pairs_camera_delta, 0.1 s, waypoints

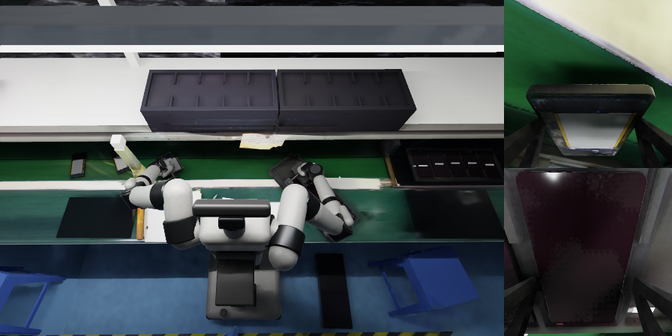R 261 53 1404, 9 36 93, -61 -72 33, 85. L -440 6 1441, -15 10 98, -86 48 -18, 77. Camera 1317, 1 -46 -89

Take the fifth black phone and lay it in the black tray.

R: position x=-3 y=-3 z=-10 rotation rx=-0.3 ry=-0.3 rz=+0.0 grip=-1 | L: position x=+20 y=-13 z=-36 rotation rx=-0.6 ry=+6.6 rz=-3.7 grip=-12
